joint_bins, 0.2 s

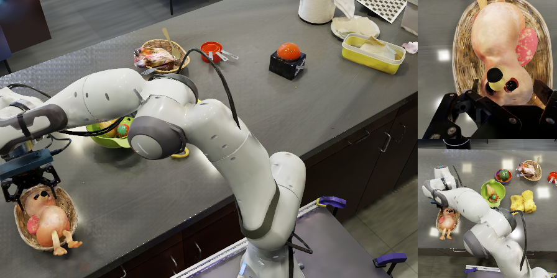R joints 38 40 4 -78 15 100 38, 436 482 57, -43 2 -90, 5 100 0, 88. Camera -443 454 1118, 58 -35 -73, -52 -85 0

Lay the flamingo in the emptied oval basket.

128 122 128 130 127 122 130 254
